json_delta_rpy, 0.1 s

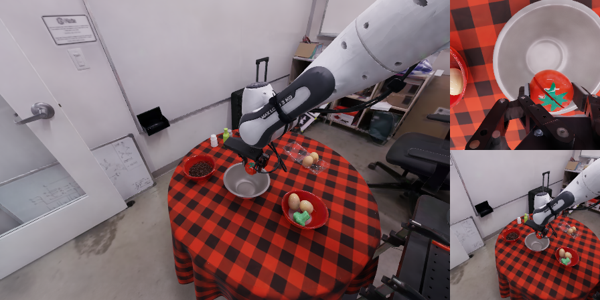R 682 18 124, 0 0 -100, 99 10 0, 56. Camera 359 437 644, 59 -51 -63, -68 -73 -5

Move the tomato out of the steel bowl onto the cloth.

{"arm": {"position": {"x": -2.0, "y": 6.4, "z": 0.0}, "rotation": {"roll": 0.0, "pitch": 0.1, "yaw": 1.6}, "grip": 0.19}}
